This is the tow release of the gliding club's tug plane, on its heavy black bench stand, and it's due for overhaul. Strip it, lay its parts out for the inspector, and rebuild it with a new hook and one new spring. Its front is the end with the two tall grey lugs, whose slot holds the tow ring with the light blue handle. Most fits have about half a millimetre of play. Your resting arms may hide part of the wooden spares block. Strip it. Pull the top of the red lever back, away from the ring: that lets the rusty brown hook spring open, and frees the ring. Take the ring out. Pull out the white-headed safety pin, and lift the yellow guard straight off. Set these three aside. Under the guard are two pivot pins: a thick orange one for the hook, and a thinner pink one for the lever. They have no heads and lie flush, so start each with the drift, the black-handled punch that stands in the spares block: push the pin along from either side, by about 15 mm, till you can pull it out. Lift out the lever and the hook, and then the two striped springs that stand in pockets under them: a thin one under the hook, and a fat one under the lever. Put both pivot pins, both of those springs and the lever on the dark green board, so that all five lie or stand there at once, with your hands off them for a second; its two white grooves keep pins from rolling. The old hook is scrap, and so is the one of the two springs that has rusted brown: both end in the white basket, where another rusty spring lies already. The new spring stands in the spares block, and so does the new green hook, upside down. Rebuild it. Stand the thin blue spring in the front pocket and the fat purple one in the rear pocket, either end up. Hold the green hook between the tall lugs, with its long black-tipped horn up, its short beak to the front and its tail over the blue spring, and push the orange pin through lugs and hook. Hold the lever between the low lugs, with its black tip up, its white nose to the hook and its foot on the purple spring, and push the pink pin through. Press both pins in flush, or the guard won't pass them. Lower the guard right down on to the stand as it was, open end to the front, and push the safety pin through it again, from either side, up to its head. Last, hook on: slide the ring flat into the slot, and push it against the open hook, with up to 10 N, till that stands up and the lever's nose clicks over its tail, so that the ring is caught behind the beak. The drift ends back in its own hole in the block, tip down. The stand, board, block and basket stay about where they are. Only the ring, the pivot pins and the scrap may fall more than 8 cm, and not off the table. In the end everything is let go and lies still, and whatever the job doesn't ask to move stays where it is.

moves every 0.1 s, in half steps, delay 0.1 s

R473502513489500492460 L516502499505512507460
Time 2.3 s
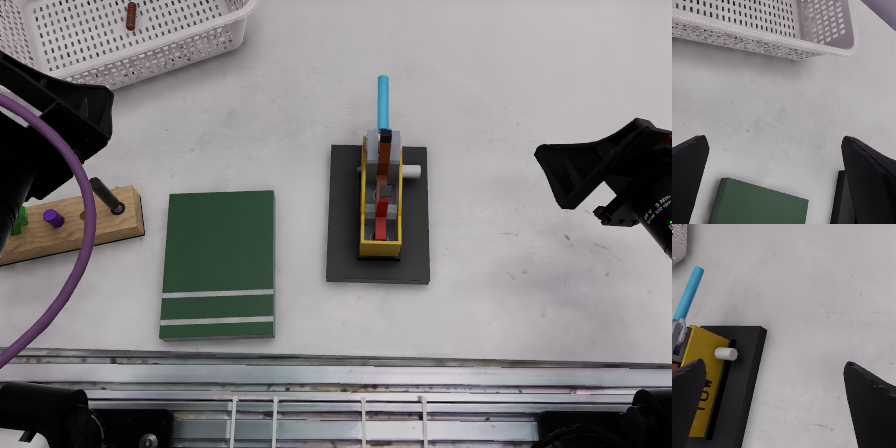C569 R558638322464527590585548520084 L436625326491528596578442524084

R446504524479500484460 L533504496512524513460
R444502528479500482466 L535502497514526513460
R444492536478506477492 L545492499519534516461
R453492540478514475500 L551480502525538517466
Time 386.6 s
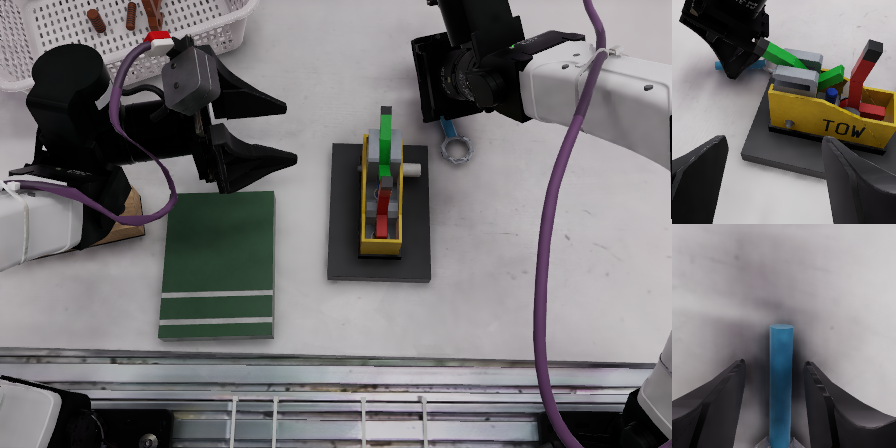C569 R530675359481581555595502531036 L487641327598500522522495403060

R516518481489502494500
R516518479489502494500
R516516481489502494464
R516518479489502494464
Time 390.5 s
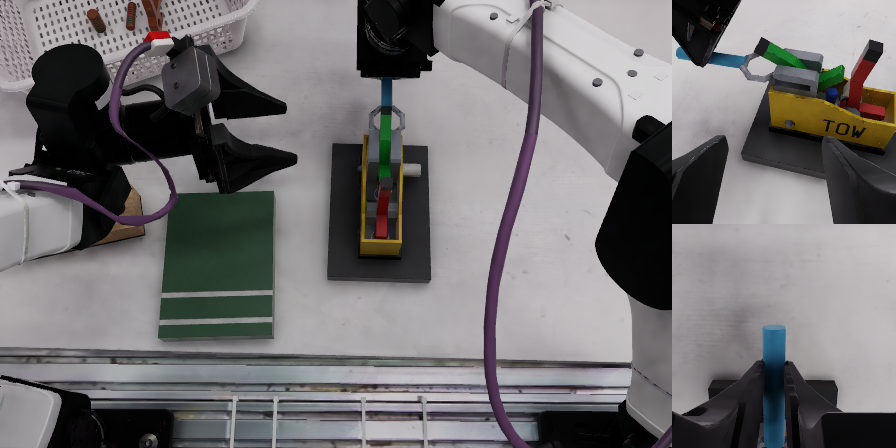C569 R511653356500585553600498503012 L487641327598500522522495403060

R505498527506504501490
R508496532508506502490
R506498530508504502490
R505498527508504502490
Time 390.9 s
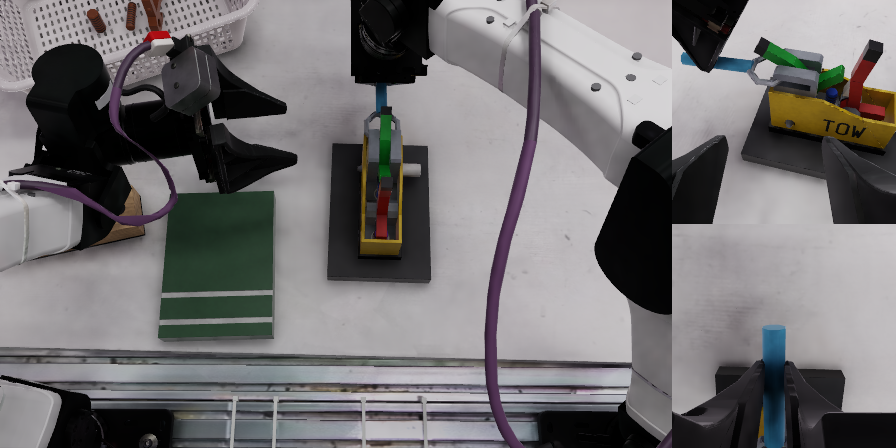C569 R509653355499586552600499505012 L487641327598500522522495403060

R505498527508504502490
R502500523506502501490
R499502514
R501508504
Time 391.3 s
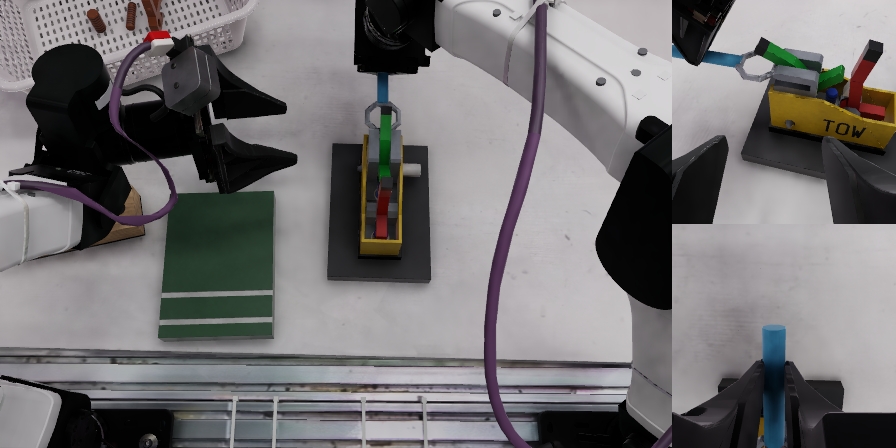C569 R510652358498584554600501503012 L487641327598500522522495403060

R503514495
R504514493
R504512493
R502510490
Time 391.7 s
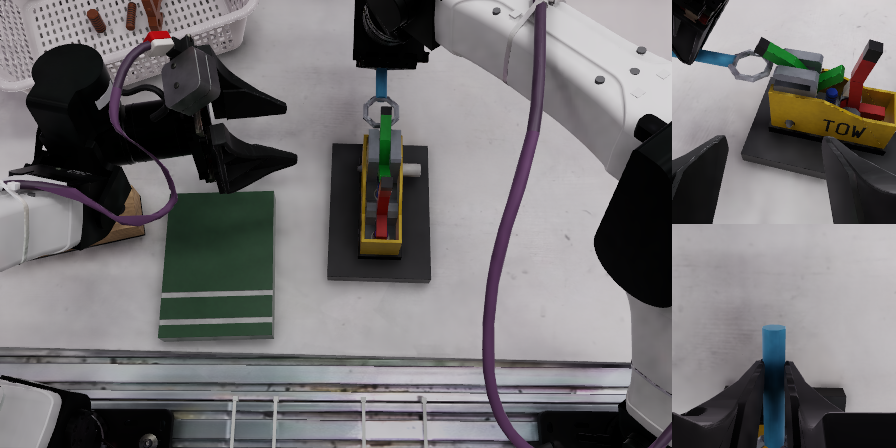C569 R510652359498583555600501502012 L487641327598500522522495403060

R502508490
R504506493
R505506493
R505506493
R504506493
R504506493
R503502495
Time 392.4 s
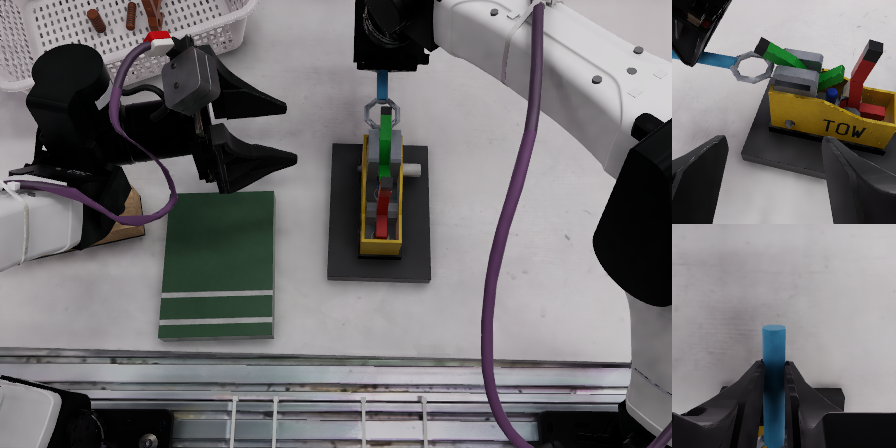C569 R510653359498584555600500502012 L487641327598500522522495403060

R503502496
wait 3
R504498501
R505496503500504500490
R506494501
R502492500
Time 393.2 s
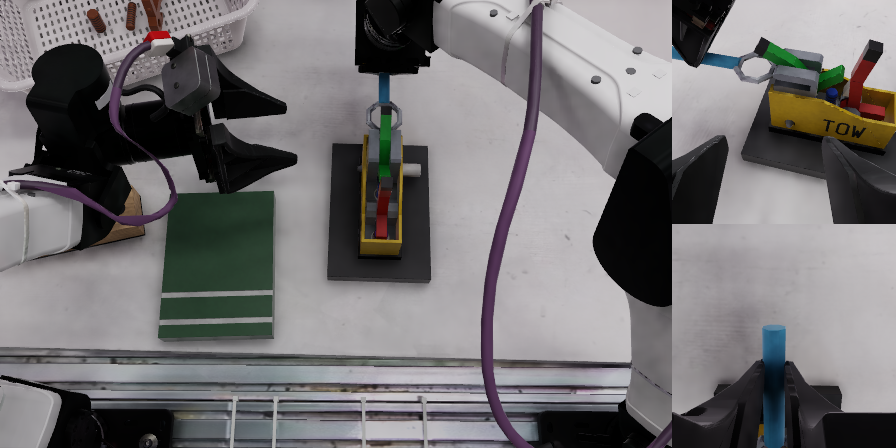C569 R511653358499584554600499503012 L487641327598500522522495403060

R500492502
R498492502
R496490501
R492490500502500502490
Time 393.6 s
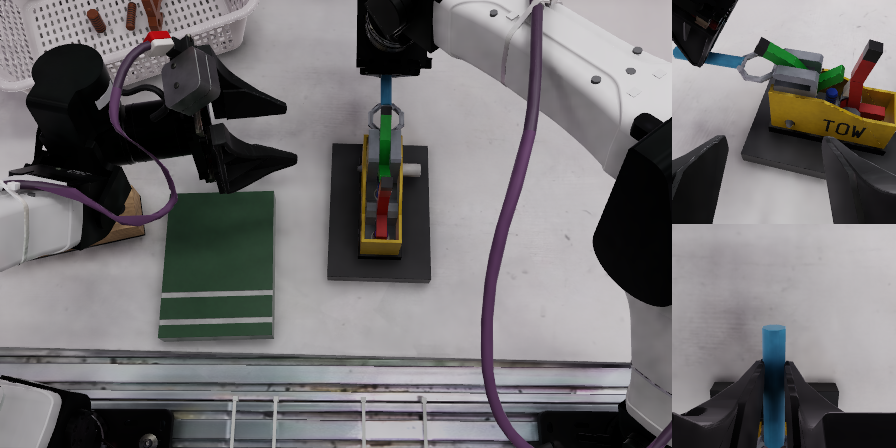C569 R511653358500585553600498502012 L487641327598500522522495403060

R494492501
R496492501
R496490501
R496490501
R496490501
R496490501
R496490499
R496490499
R496492499
R496492499
R496492497
R496492497
R496492497
R496492497
R497494495
